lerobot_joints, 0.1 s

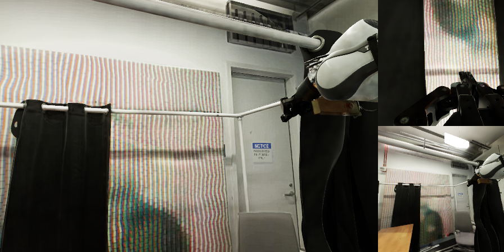R joints -1 -43 -8 -143 -5 166 0, 507 -86 659, 90 -11 -42, 12 99 -1, 0. Camera -64 516 522, 90 -41 15, -41 -91 -3
{"j1.pos": -0.8, "j2.pos": -42.6, "j3.pos": -8.3, "j4.pos": -143.5, "j5.pos": -5.3, "j6.pos": 166.1, "j7.pos": -0.2, "grip.pos": 0}

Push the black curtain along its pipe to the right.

{"j1.pos": -2.0, "j2.pos": -46.4, "j3.pos": -6.2, "j4.pos": -145.8, "j5.pos": -5.4, "j6.pos": 164.5, "j7.pos": 1.4, "grip.pos": 50}
